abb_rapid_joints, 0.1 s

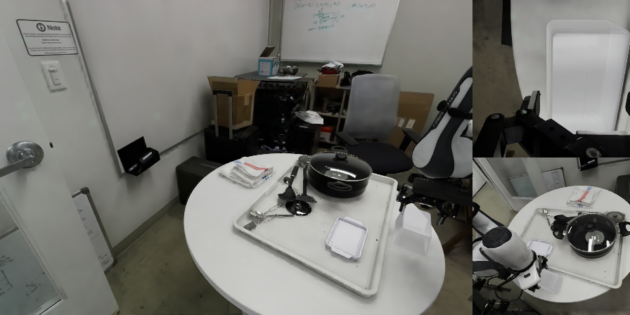R joints -16 41 -3 -138 36 179 28, 383 -196 79, -2 -2 -100, 99 15 -2, 88. Camera 411 603 593, 62 -63 -46, -72 -70 -1
MoveAbsJ [-15.8,41.2,-3.4,-138.5,36.5,179.2,27.7], vmax, fine, tool0;
g_MoveTo 87.5;

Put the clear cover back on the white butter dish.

MoveAbsJ [-17.8,41.3,-1.8,-137.9,36.5,179.3,26.6], vmax, fine, tool0;
